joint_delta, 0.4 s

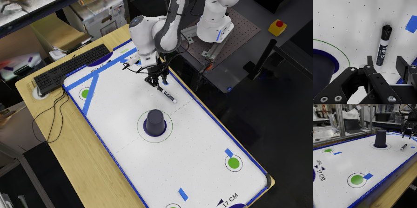R joints -25 10 31 -141 38 145 -126, 462 111 164, -4 42 -91, -99 -10 -1, 42. Camera 905 574 1210, -30 -34 -89, -75 66 0

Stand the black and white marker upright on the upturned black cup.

R494493505485520506495501
